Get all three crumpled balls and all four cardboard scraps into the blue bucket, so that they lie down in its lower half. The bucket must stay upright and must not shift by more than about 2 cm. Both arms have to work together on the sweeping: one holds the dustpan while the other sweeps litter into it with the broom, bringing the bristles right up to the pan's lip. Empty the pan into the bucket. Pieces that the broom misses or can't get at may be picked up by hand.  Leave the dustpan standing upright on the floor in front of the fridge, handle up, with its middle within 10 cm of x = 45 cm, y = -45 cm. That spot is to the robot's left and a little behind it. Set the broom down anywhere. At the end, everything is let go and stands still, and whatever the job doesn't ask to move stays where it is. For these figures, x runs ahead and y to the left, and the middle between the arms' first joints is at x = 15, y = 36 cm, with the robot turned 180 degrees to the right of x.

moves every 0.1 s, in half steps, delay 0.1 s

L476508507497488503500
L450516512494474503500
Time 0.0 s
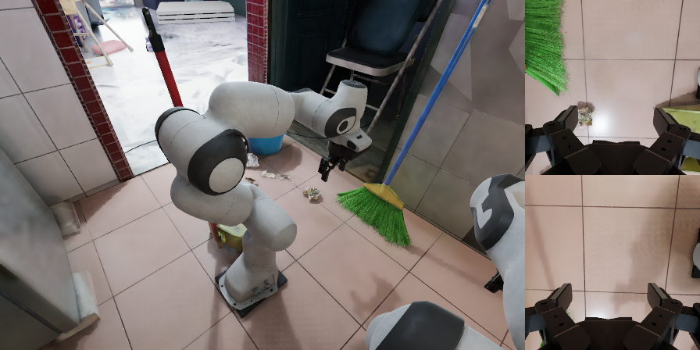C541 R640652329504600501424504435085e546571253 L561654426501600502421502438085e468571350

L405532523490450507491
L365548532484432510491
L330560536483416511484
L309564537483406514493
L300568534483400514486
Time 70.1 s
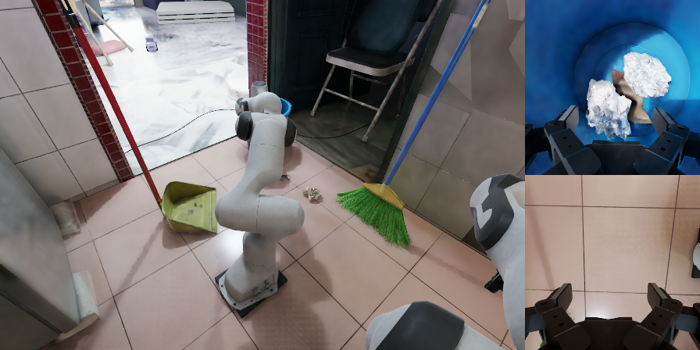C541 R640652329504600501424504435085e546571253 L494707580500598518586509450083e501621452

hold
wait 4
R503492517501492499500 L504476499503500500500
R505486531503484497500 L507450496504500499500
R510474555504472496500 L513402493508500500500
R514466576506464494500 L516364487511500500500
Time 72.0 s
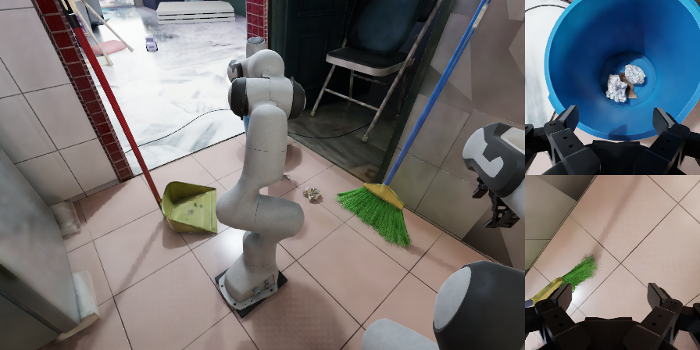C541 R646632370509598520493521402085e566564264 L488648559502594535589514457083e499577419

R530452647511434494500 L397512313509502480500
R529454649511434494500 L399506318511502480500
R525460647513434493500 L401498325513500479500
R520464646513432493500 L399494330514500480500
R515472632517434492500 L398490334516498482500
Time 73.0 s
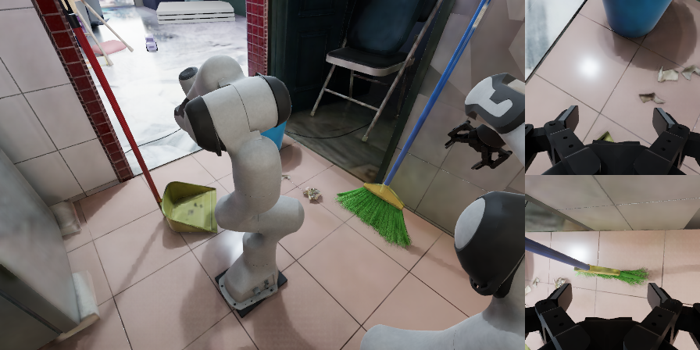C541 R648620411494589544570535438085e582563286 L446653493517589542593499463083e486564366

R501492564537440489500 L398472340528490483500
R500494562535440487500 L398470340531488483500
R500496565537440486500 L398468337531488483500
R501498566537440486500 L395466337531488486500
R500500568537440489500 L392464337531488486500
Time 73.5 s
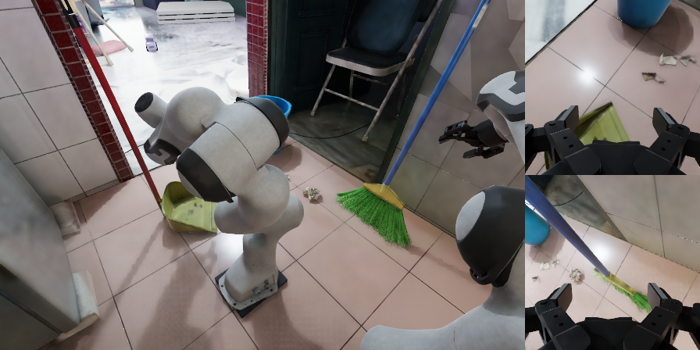C541 R646618420480578559589539479085e585564289 L428653462523581554595492471083e487569342

R498500566535440487500 L388464335528486489500e529550401
R497500565534440489500 L378468339528486489500e517544421
R497500565534440489500 L368468344530484490500
R498500561533444490500 L355474376537476497500
R502502557531450492500 L341480404541466505500
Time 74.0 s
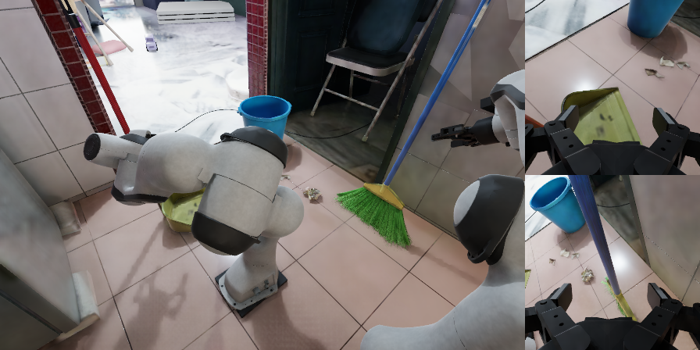C541 R642618429461566564592533522085e590567297 L409653434525568570597485480083e489577327

R505502548527458493500 L349486447544462510500
R505502542524462493500 L357488481547458513500
R505500537520470494500 L381484502541466513500
R505498534517474497500 L400482509534472512500
R505498525511484500500 L428476504524480510500
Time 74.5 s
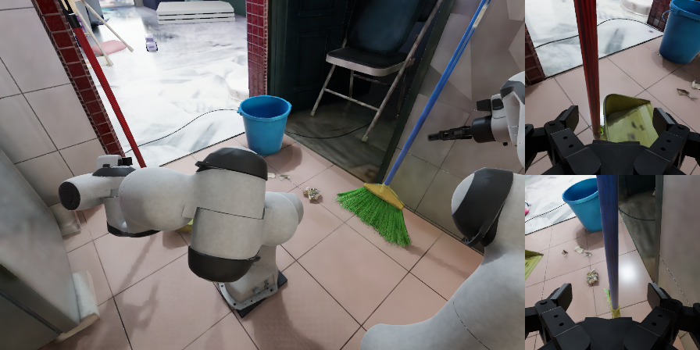C541 R641619435449560562585524547085e595570305 L390657428507552585599489499083e484583320

R507498521507490501500 L443472497518486510500
R507500516504494501500 L453470487513490510500
R507498513504496501500 L456470484510492510500
R507500510 L456472481510492510500
R507500510 L456474481510492510500
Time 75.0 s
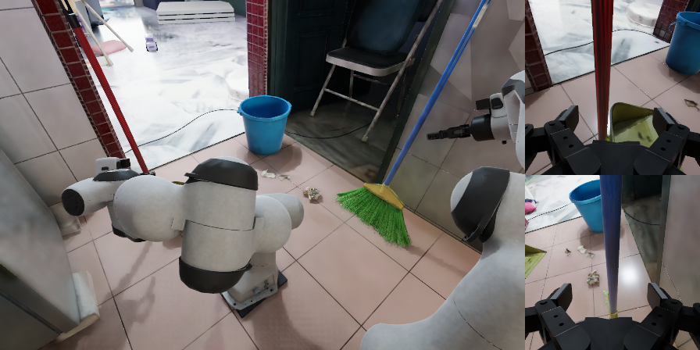C541 R641618436447559561584522550085e596572307 L388656430504548588599490501083e481586318

R508502509 L461476483508494509500
R507504507 L470480487506496506500
R503502506 L483486491
L494492500
R497498500
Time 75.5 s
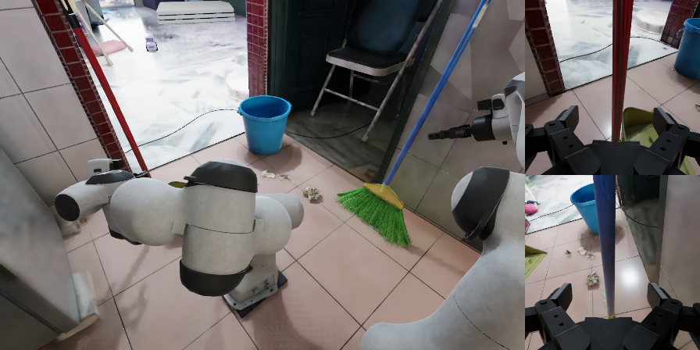C541 R642619438446558561583523551085e598572308 L383653427499545589600494504083e481587317

R496496499 L504502504
R497498497 L506502503
R499498496 L506502503
R499500496 L506502503
R499500496 L504502501
R499500496 L503502503
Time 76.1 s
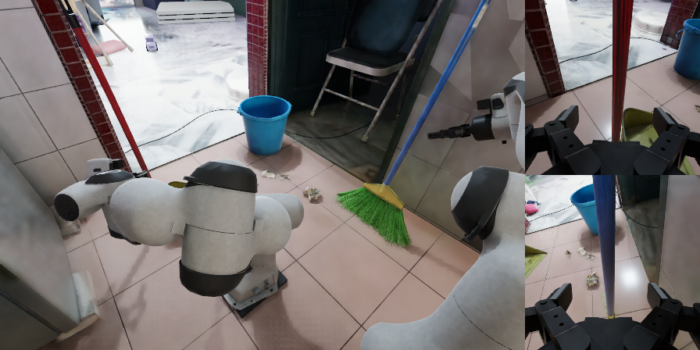C541 R642618438446558561583522551085e598573308 L383653427500545589600494504083e481587317

R499500496
R499500496
R499500496
R499500496
R499500496
R499500496
R499500496
R499500496
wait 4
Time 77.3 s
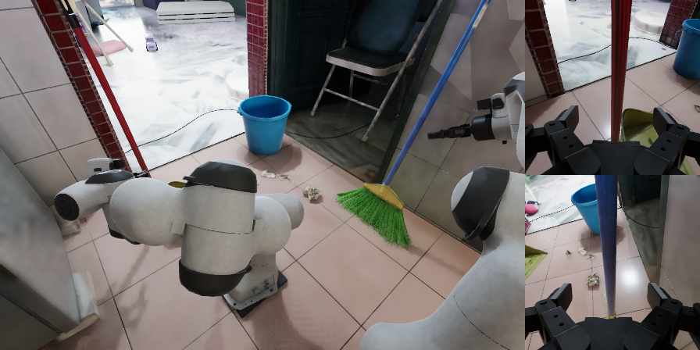C541 R642618437446558561583522551085e598572308 L383653428500545589600494503083e480587317

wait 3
R493508510 L501508510
R486514517 L503514520
R476524530501498499500 L503522537
R466532542 L500530551
R461538552 L498536558
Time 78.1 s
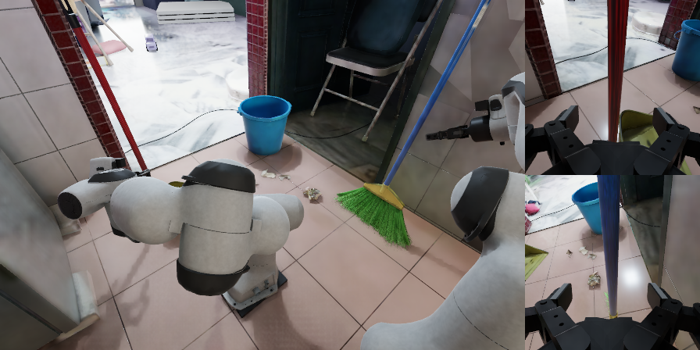C541 R639620438446558561582523552085e597572308 L385654432500544590600493503083e478587318

R461544558 L495540558
R467544558 L494538554
R473542555 L493536547
R480534548 L491530537
R487528541 L490524527
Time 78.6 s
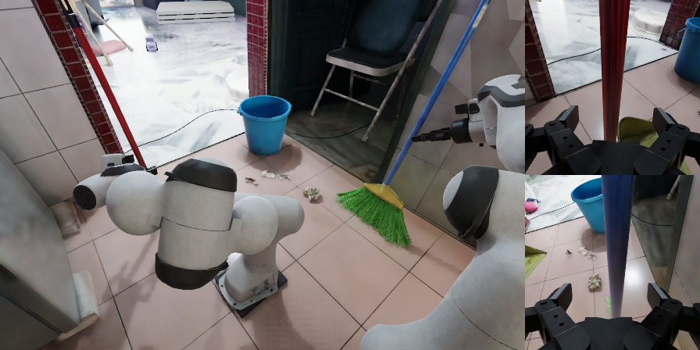C541 R632627445446559560582523552085e596573311 L385660442501545589600492503083e470587320

R493518532 L490516513
R498510527 L490510504
R503506523506498497460 L487506499499498504460
R503504523506498497460 L489506497499498504460
R503504523504498499460 L489504497500498503460
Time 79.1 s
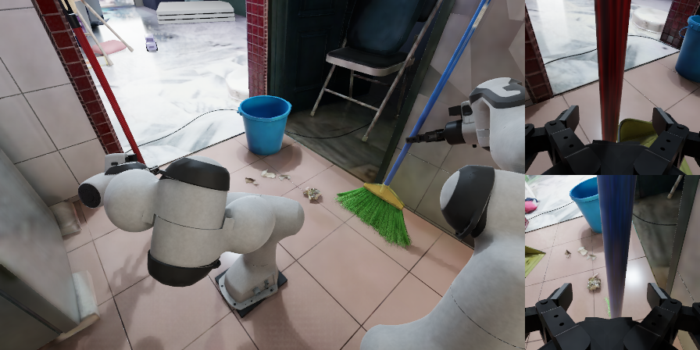C541 R631628446446559560582523552070e596574312 L385661445501545589600492503067e467588321

R503504523504498499460 L489504497500498503460
R503504520504500499460 L490504499500500503460
R504504518503500497460 L492504500500500503460
R504502513501500499470 L494502503500500503467
R501500507500498500481 L497500503500500500479
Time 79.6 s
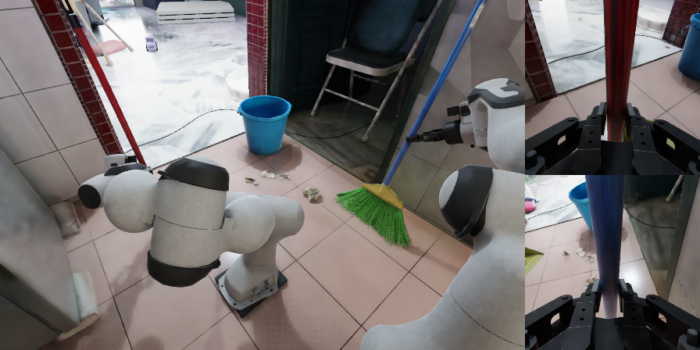C541 R631629449446558561582522552020e597575313 L384662444500546589600493504021e467588321

R501500501500500500480 L497500503500500500479
R499500499500500500480 L499500501500500500479
R499500496
R499500496
R499500496
R499500496
R499500496
R499500496
R499500496
R499500496
R499500496
R499500496
R499500496
R499500496
R499500496
R499500496
R499500496
R499500496
R499500496
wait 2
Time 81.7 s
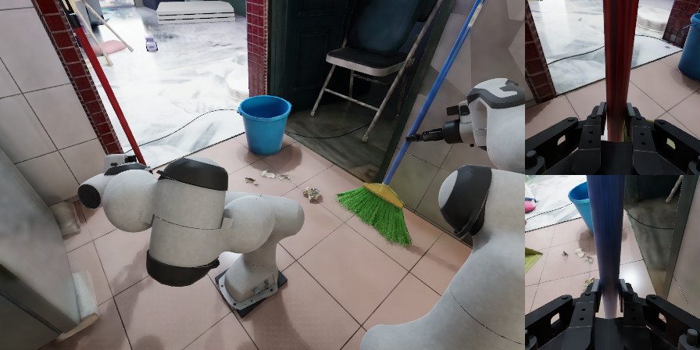C541 R632629449446558561582521553020e597575314 L384662444500546589600494504021e467588321

hold
hold
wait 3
R486480491500500497490 L492478497500498500490
R472458483503500494490 L484456493500496500490
R450440518503508492490 L491436520500490500490
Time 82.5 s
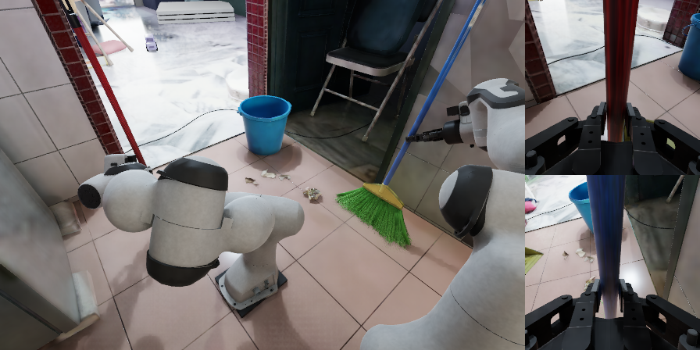C541 R631629448446558561582522553020e596574313 L384661444499546589600494504021e467587322

R433422558504518487490 L503418548500486500490
R423424613503528486490 L543430587500484497490
R416434651502532484490 L581454614499484496490
R410450659502538484490 L615486620496484496490
R411462658502542484490 L635508617497486497490
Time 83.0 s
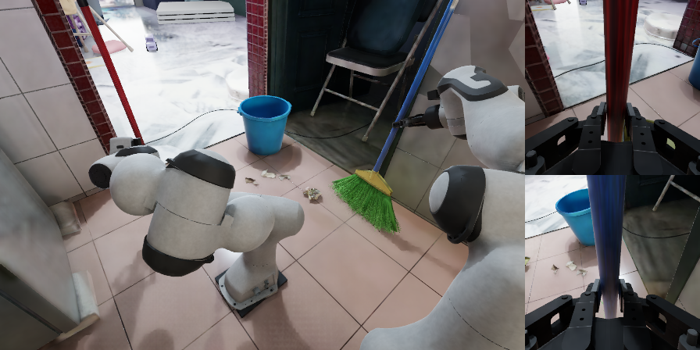C541 R616618463460560569591515539020e589573313 L389651458489546588599498513021e465585325

R412474621506550480490 L622514593500488497490
R408480583507554476490 L607510571504490496490
R405484552509556475490 L573498546510494493490
R428482526507542482490 L547484524513496493490
R436484512507538484490 L531486512514498492490
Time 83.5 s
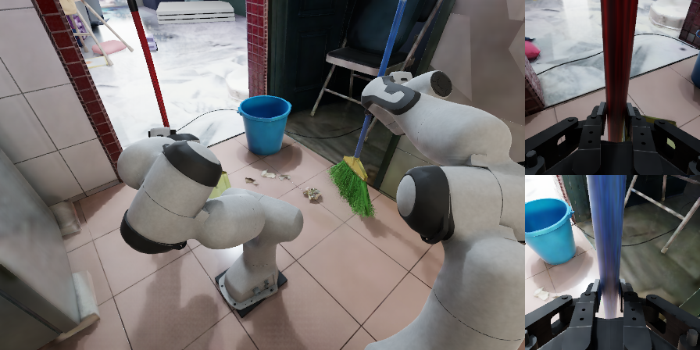C541 R597618479493562578600503507020e579574319 L406657473483551585598501518021e457586332

R460478505507530484490 L517484503513498493490
R462478507506534483490 L518490504513498493490
R456476510507530484490 L518488507513500493490
R433480518509534483490 L524494510511502494490
R433476524511528483490 L523492509511502494490
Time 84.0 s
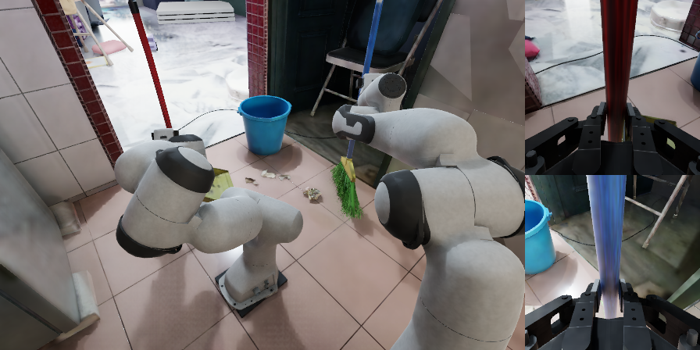C541 R588619478514563577599495486020e568575319 L407659473483550585598500520021e453589331

R416484535513536479490 L524496510511502497490
R405490543511542475490 L525502509511502497490
R408500552510538476490 L528506509510504499490
R408500560513528476490 L531512509510504499490
R418508562513514479490 L530506507508506500490
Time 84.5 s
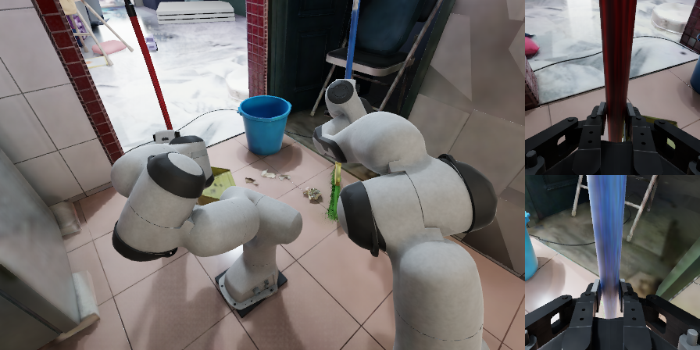C541 R573625480535561571593489464020e554579321 L408661474482549585597497522021e450592331

R433516558513508482490 L527502504508506503490
R430508555510504485490 L525498503508508503490
R419512549507504490490 L521496502507508504490
R406510550506504494490 L521494502507508504490
R395508553506502500490 L521494502506508506490
